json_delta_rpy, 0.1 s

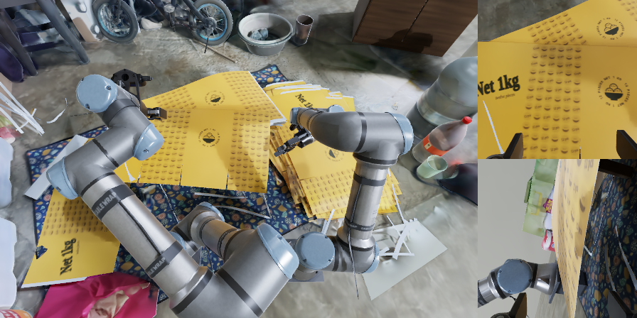R 448 -171 234, -46 88 -12, 27 0 -96, 78. L 377 303 571, 50 2 -87, 2 -100 -1, 88. Camera -151 12 1208, 50 -1 -86, -1 -100 0

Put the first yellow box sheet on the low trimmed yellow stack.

{"right": {"position": {"x": 0.3, "y": 4.4, "z": 0.6}, "grip": 0.87}}
